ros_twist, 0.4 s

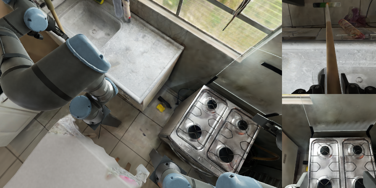R 379 -355 1340, 49 0 -87, 1 -100 1, 87. L 247 670 1130, 20 -3 -98, 0 100 -3, 30. Camera 91 -25 1821, 22 17 -96, 61 -79 0

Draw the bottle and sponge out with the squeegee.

right_twist: {linear: {x: 0.000, y: 0.000, z: 0.000}, angular: {x: 0.00, y: 0.00, z: 0.00}}
right_gripper: {position: 0.087}
left_twist: {linear: {x: 0.002, y: -0.008, z: 0.011}, angular: {x: 0.00, y: 0.00, z: 0.00}}
left_gripper: {position: 0.001}
